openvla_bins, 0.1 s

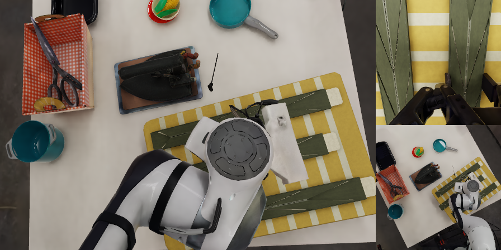R 112 86 662, 17 17 97, 22 95 -21, 46. Camera 784, -18 -16 -97

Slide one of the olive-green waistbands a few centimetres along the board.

126 128 129 128 128 128 17
